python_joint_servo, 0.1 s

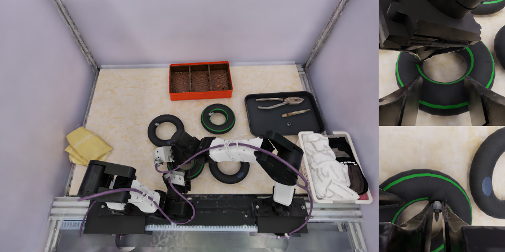R joints 65 106 65 -10 -7 -39, 192 103 63, 13 63 -77, 94 17 30, 12. L joints -99 93 18 18 -84 -56, 136 80 62, 97 -20 -10, -20 -98 0, 57. Camera -160 10 979, 48 4 -88, 1 -100 -4
right.servo_j([1.136, 1.844, 1.136, -0.175, -0.124, -0.685])
right.gripper.move(0.012)
left.servo_j([-1.724, 1.618, 0.310, 0.320, -1.462, -0.971])
left.gripper.move(0.057)

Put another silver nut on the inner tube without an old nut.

right.servo_j([1.106, 1.878, 1.197, -0.218, -0.124, -0.367])
right.gripper.move(0.000)
left.servo_j([-1.727, 1.658, 0.299, 0.307, -1.329, -0.959])
left.gripper.move(0.056)
